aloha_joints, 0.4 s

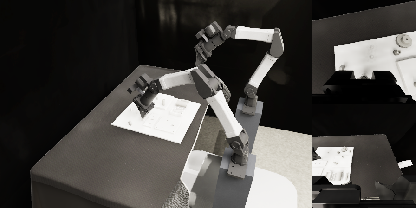R joints 0 72 71 -42 0 1, 331 -251 218, 73 0 -68, -1 -100 -1, 74. L joints -11 128 101 -30 1 0, 515 142 32, 54 -12 -83, -21 -98 1, 12. Camera 22 1153 819, 33 -78 -53, -92 -39 0
[-0.200, 2.235, 1.766, -0.517, 0.014, 0.002, 0.16, -0.003, 1.251, 1.236, -0.737, -0.008, 0.012, 1.00]

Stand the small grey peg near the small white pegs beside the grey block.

[-0.204, 2.465, 2.219, -0.944, 0.003, 0.001, 0.01, -0.003, 1.251, 1.236, -0.737, -0.008, 0.012, 1.00]
